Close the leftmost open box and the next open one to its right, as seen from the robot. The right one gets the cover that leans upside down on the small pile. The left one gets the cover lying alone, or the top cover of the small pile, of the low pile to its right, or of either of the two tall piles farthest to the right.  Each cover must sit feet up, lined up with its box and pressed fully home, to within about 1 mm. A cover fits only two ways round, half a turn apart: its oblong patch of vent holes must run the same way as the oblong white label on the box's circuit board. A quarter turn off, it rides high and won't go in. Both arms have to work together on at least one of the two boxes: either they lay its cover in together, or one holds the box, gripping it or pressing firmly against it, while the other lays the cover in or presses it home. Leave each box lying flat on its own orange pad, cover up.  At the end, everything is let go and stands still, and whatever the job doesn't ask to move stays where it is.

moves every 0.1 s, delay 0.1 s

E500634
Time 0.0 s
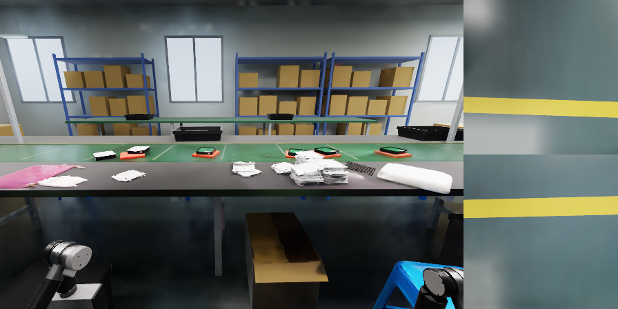C516 R605669332501600500600499499082e615657270 L390667355499600503600501504082e384651286 E500518

L502501501 E500634
L503501501 E500587
L502501500 E500523
hold
hold
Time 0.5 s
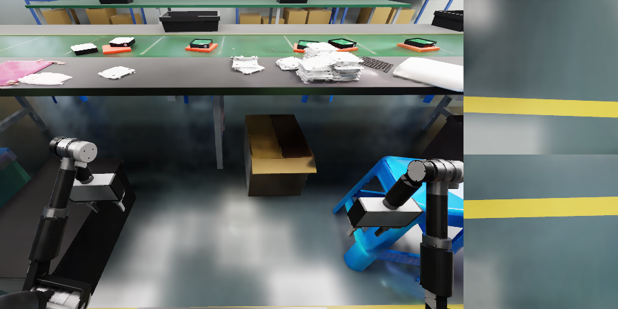C542 R604661327501600500600499499082e615647266 L389659348499600503600501505082e384641280 E500542

R500493500e500493500 L501493500e501493500
R500486500e500486500 L501486500e500486500
R500482500e500482500 L500483500e500482500
R500483500e500482500 L500483500e500483500
R500483500e500483500 L501483500e500483500
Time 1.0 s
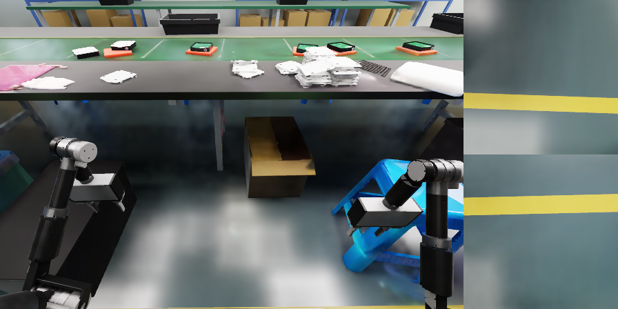C542 R604661327501600500600499499082e615648266 L389659348499600503600501505082e384642280 E500542

R500482500e500482500 L500482500e500482500
R500482500e500482500 L500482500e501482500
R500483500e500482500 L501483500e501483500
R500483500e500483500 L501483500e500483500
R500482500e500482500 L500482500e500482500
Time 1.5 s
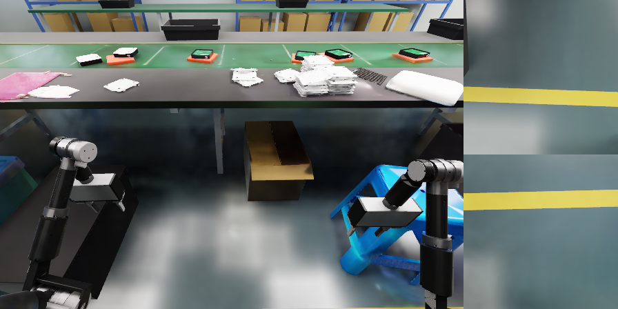C542 R604661327501600500600499499082e615648266 L389659348499600503600501505082e384642280 E500542

R500482500e500482500 L500482500e500482500
R500482500e500482500 L500483500e500482500
R500482500e500483500 L500483500e500483500
R500482500e500483500 L500482500e500483500
R500484501e499480497 L500483501e501480498
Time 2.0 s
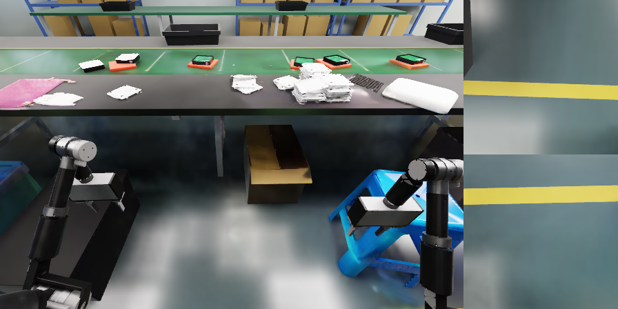C543 R604660327500600500600500500082e615648266 L389658348499600502600501505082e384641280 E500542

R500482499e499479496 L500482500e501479497
R500482499e500481499 L501483500e500481499
R500483500e500482500 L501483500e500483500
R500483500e500483500 L500483500e500483500
R500482500e500482500 L500483500e500482500
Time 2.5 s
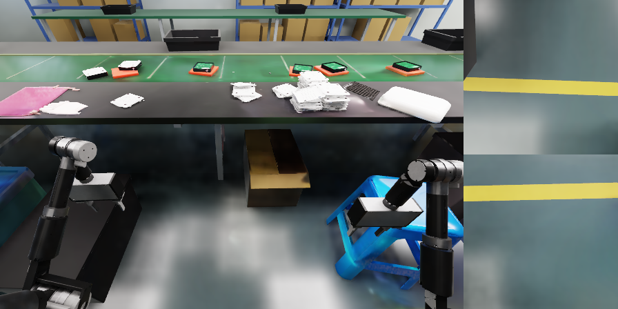C543 R604660327501600500600499499082e615648266 L389658348499600503600501505082e384642280 E500542

R500482500e500482500 L500482500e500482500
R500482500e500482500 L500482500e500482500
R500482500e500482500 L501483500e501483500
R500483500e500483500 L501483500e501483500
R500483500e500483500 L500482500e500483500
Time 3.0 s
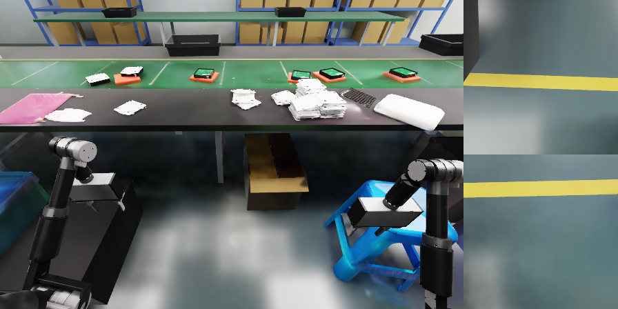C543 R604660327501600500600499499082e615648266 L389658348499600503600501505082e384642280 E500542

R500482500e500482500 L500482500e500482500
R500482500e500482500 L500483500e500482500
R500483500e500482500 L501483500e500483500
R500483500e500482500 L501482500e500483500
R500482500e500482500 L500482500e500482500
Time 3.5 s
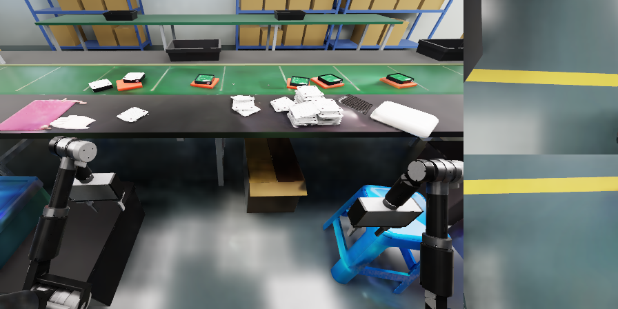C543 R604660327501600500600499499082e615648266 L389658348499600503600501505082e384642280 E500542

R500482500e500482500 L500483500e500483500
R500482500e500482500 L500483500e500483500
R500483500e500482500 L500483500e500483500
R500483500e500482500 L501483500e501483500
R500482500e500482500 L501482500e501482500
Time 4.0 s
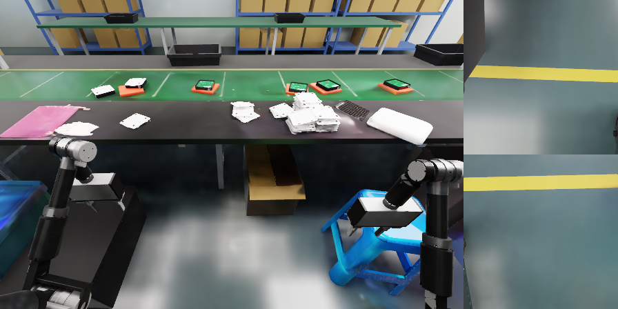C543 R604660327501600500600499499082e615648266 L389658348499600503600501505082e384642280 E500542

R500482500e500482500 L500482500e500482500
R500483500e500483500 L500483500e500483500
R500483500e500483500 L500483500e500483500
R500482500e500482500 L500483500e500482500
R500482500e500482500 L500482500e500482500
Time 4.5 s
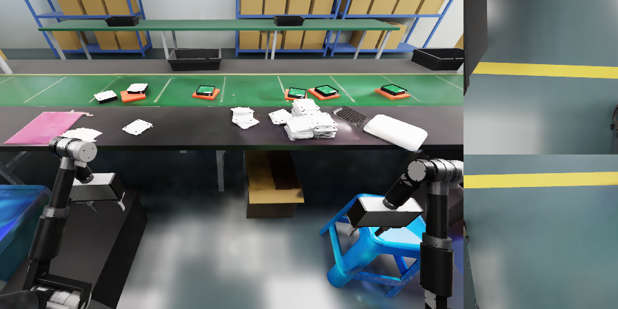C543 R604660327501600500600499499082e615648266 L389658348499600503600501505082e384642280 E500542

R500482500e500482500 L501482500e500482500
R500482500e500483500 L500483500e500483500
R500483500e500483500 L500483500e500483500
R500484501e499480497 L500483501e501480498
R500482500e499479497 L500482500e501479498
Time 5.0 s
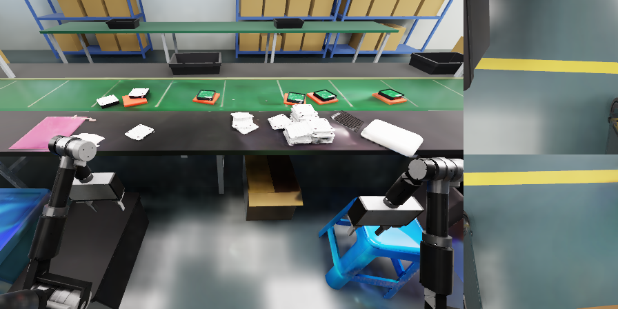C543 R604660327500600500600500500082e615649267 L389658348499600503600501505082e384642280 E500542

R500482500e500481499 L500482500e500481499
R500482500e500482500 L500482500e500482500
R500482500e500482500 L500482500e500483500
R500482500e500483500 L500483500e500483500
R500482500e500483500 L501483500e500483500
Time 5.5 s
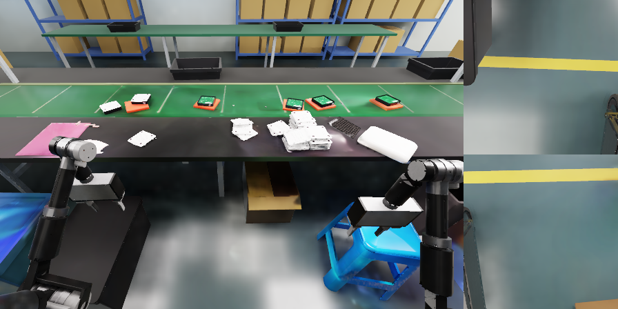C543 R604660327501600500600499500082e615648266 L389658348499600503600501505082e384642280 E500542

R500483500e500482499 L500482499e500482500
R500483500e500482499 L500482500e500482500
R500482500e500482500 L500482500e500482500
R500482500e500483500 L500482500e500483500
R501482500e500483500 L500483500e500483500
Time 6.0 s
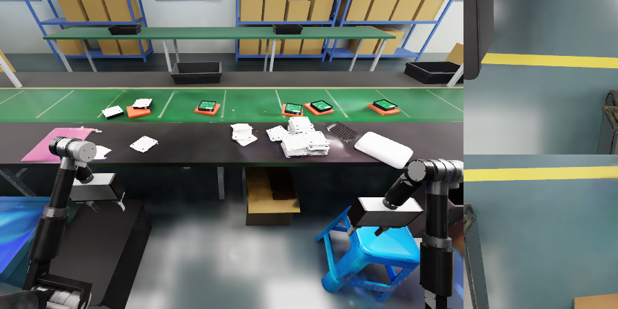C543 R604660327501600500600499500082e615648266 L389658348499600503600501505082e384642280 E500542

R501484501e499480497 L500484501e501481497
R500482500e499479496 L500482500e501479498
R500488499e500487499 L500488500e500487499
R500495500e500495500 L500495500e500495500
Re500499500 Le500499500
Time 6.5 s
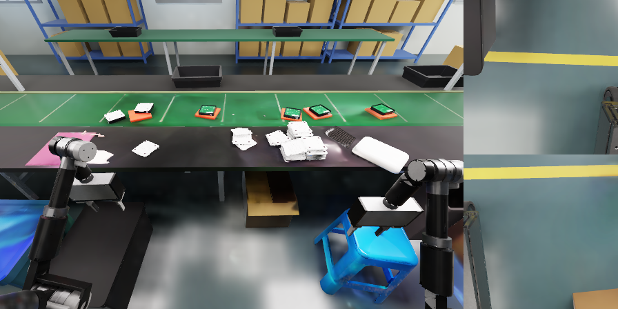C543 R604660327501600500600499499082e615647266 L389658348499600503600501505082e384641280 E500542

Re500499499 Le500499500
Re500499499 Le500499499
Re500499499 Le500499499
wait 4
R500493500e500493499 L500493500e500493500
R500486500e500486499 L500486500e500486500
R500483500e500483500 L500482500e500482500
R500482500e500482500 L500482500e500482500
R500482500e500482500 L500482500e500482500
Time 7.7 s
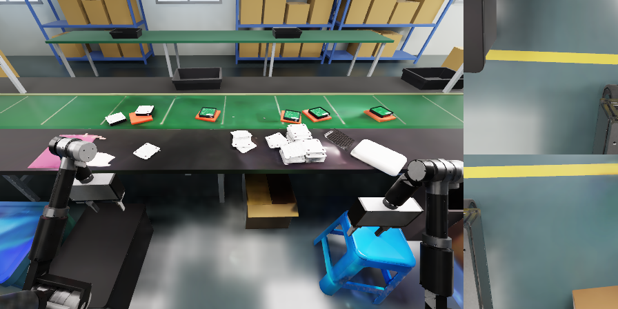C543 R604660327501600500600499499082e615648266 L389658348499600503600501505082e384642280 E500542

R500482500e500483500 L500482500e500483500
R500483499e500483500 L500483500e500483500
R500484501e499480496 L500483500e501481497
R500482500e499479497 L500482499e501479497
R500482499e500481499 L501482500e500481499
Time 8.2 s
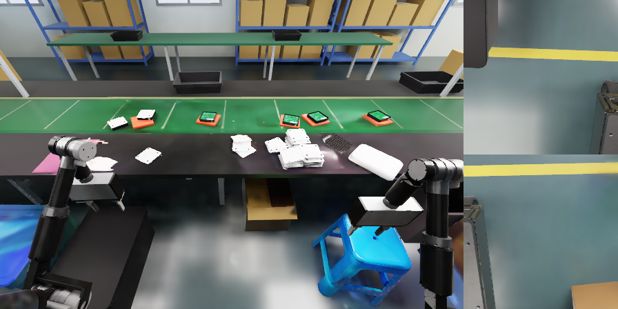C543 R604660327501600500600499500082e615649266 L389658348499600503600501505082e384642280 E500542

R500482500e500482500 L500482500e500482500
R500488500e500488500 L500488500e500488500
R500495500e500495500 L500496500e500495500
Re500499499 Le500499500
Re500499499 Le500499499
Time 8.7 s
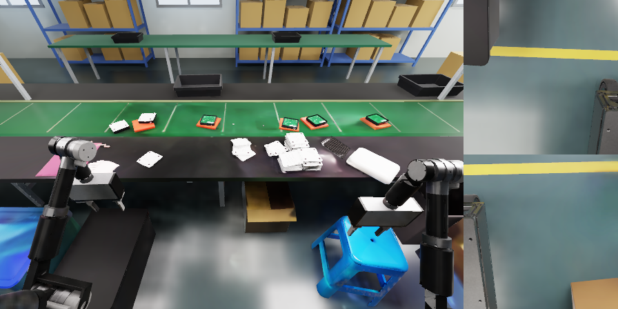C543 R604660327501600500600499500082e615648267 L389658348499600503600501505082e384642281 E500542

Re500499499 Le500499500
Re500499499 Le500499500
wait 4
B504498499
B508495499
B513493500
B516491500
B517490500
B517490500
B517489500
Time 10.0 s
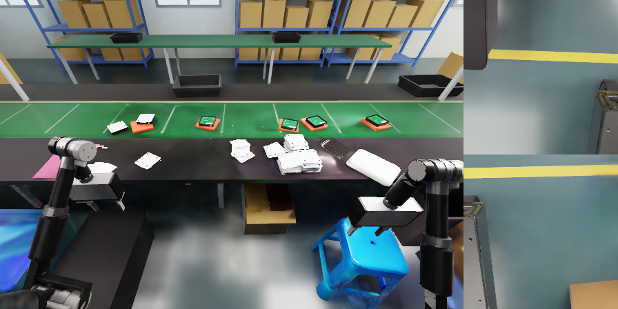C543 R604660327501600500600499500082e615648266 L389658348499600503600501505082e384642280 E500542

B517489500
B517489500
B517490500
B517490500
B517490500
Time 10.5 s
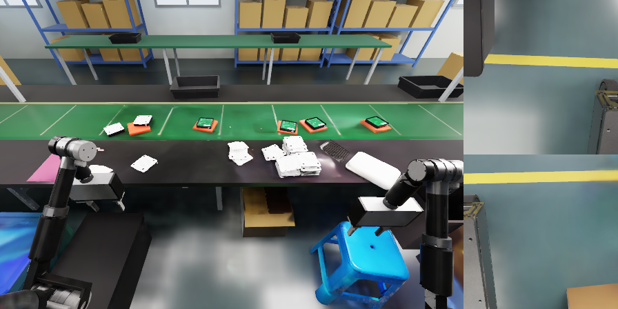C543 R604660327501600500600499500082e615648266 L389658348499600503600501505082e384642280 E500542

B517490500
B517490500
B517490500
B517489500
B517489500
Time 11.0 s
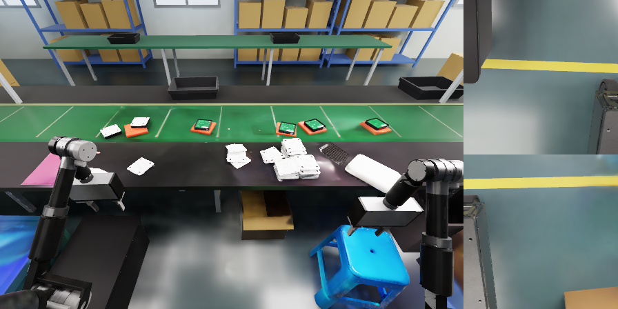C543 R604660327501600500600499500082e615648266 L389658348499600503600501505082e384642280 E500542

B517489500
B517490500
B517490500
B517490500
B517490500
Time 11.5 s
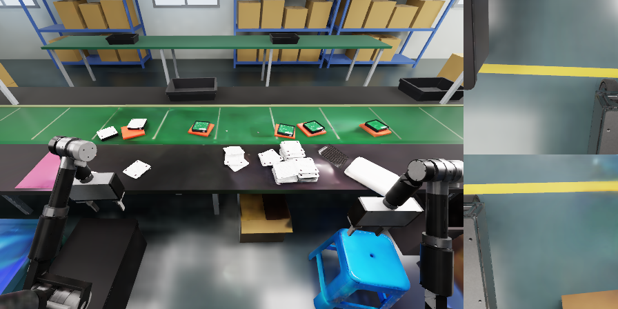C543 R604660327501600500600499500082e615648266 L389658348499600503600501505082e384642280 E500542

B517489500
B517489500
B517489500
B517490500
B517490500
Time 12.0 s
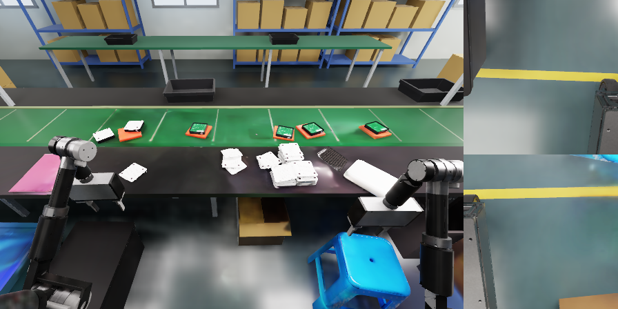C543 R604660327501600500600499500082e615648266 L389658348499600503600501505082e384642280 E500542

B517490500
B517490500
B517490500
B517490500
B517489500
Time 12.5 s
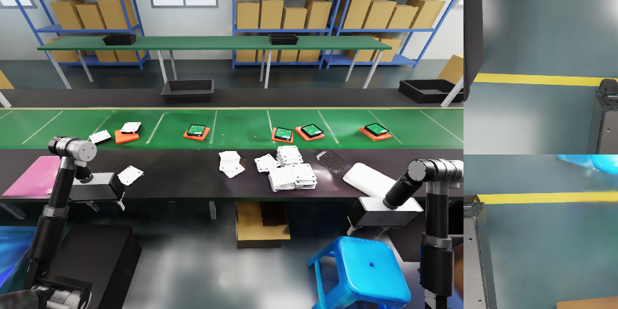C543 R604660327501600500600499500082e615648266 L389658348499600503600501505082e384642280 E500542

B517489500
B517489500
B517490500
B517490500
B517490500
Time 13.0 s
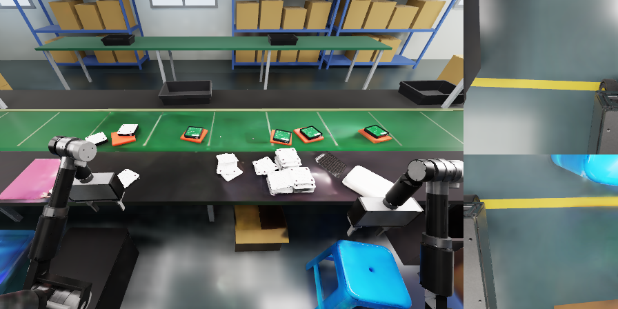C543 R604660327501600500600499500082e615648266 L389658348499600503600501505082e384642280 E500542

B517490500
B517489500
B517489500
B517489500
B517490500
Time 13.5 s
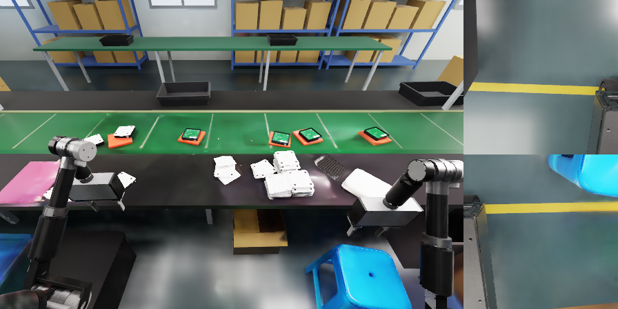C543 R604660327501600500600499500082e615648266 L389658348499600503600501505082e384642280 E500542

B518490500
B517490500
B517490500
B517490500
B517490500
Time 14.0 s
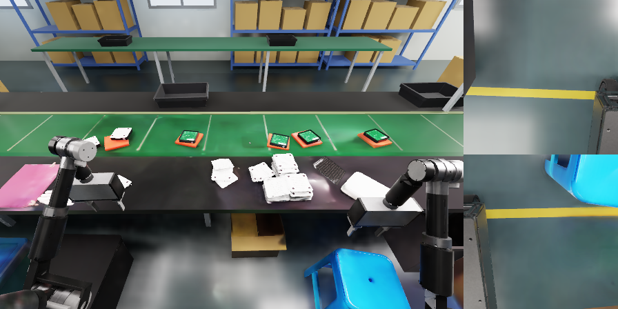C543 R604660327501600500600499500082e615648266 L389658348499600503600501505082e384642280 E500542

B517490500
B517489500
B517489500
B517489500
B517490500
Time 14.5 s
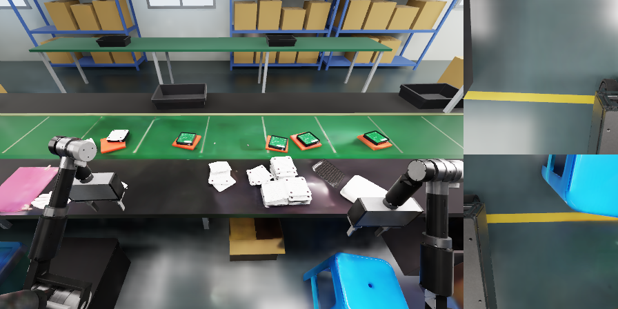C543 R604660327501600500600499500082e615648266 L389658348499600503600501505082e384642280 E500542

B517490500
B517490500
B517490500
B517489500
B513492500
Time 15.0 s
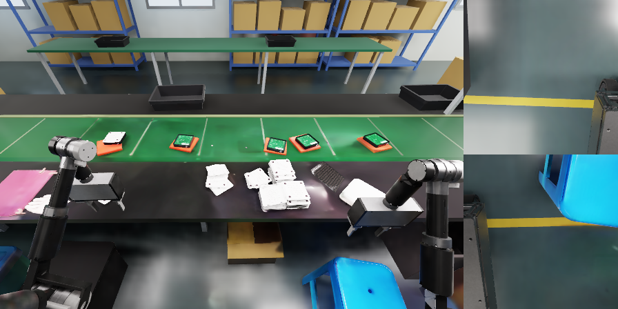C543 R604660327501600500600499500082e615648266 L389658348499600503600501505082e384642280 E500542

B509494500
B505497500
hold
hold
hold
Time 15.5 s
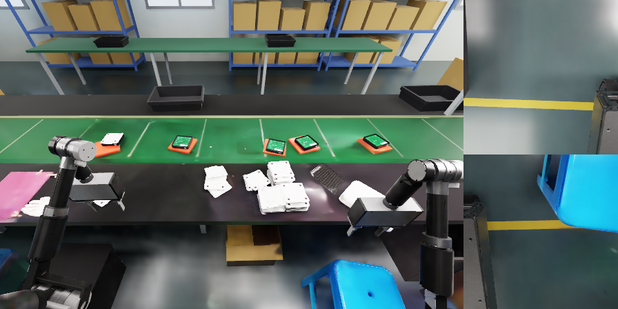C543 R604660327501600500600499500082e615648266 L389658348499600503600501505082e383641281 E500542

L496498504
L492498509501500500500
L483496520503501500490
L474494527504501500490
L467492534505500500486
L463491540506501500488
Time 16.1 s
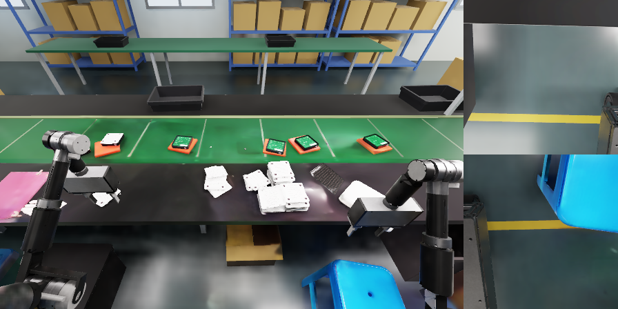C543 R604660327501600500600499500082e615648266 L379656360499600509600501503064e377637285 E500542

L461490541506501501486
L461490540505500501489
L462491539505501500487
L463491539506501500489
L468496533505500500490
